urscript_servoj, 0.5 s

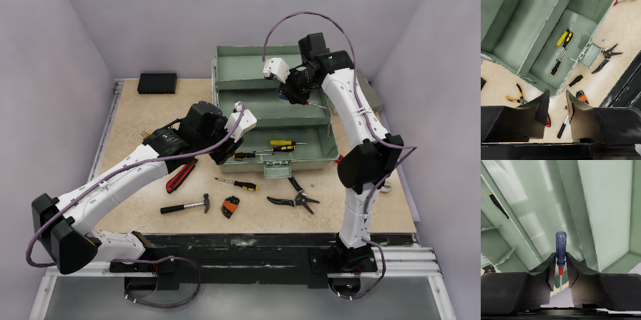R joints 17 120 127 -66 -13 -56, 477 -159 220, 42 37 -83, 90 -31 31, 21. L joints -43 80 73 -33 4 14, 281 43 222, 50 -55 -67, -81 -57 -13, 37. Camera -109 12 864, 48 0 -88, 0 -100 0
servoj([0.2992, 2.0886, 2.2246, -1.1474, -0.2251, -0.9752]) # right
rq_move(198) # right
servoj([-0.7443, 1.3892, 1.2698, -0.5803, 0.0696, 0.2374]) # left
rq_move(154) # left

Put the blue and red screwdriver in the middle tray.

servoj([0.3035, 2.0803, 1.9943, -0.9232, -0.2177, -0.9759]) # right
rq_move(255) # right
rq_move(151) # left
